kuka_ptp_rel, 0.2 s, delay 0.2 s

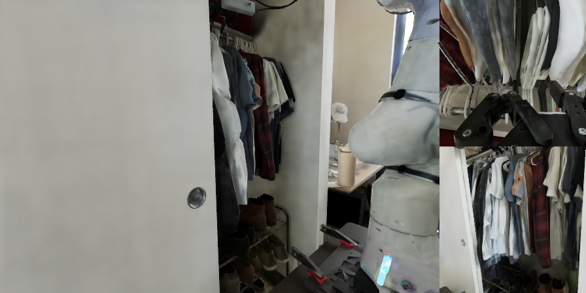R joints -28 -14 32 -83 -14 134 20, 627 61 836, 89 -17 -42, 18 98 -2, 48. Camera -66 571 403, 80 -59 -12, -59 -80 -3

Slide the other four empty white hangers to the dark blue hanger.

PTP_REL {A1 0.28, A2 3.18, A3 1.09, A4 1.92, A5 -3.12, A6 0.59, A7 1.16}
GRIP(47.7)
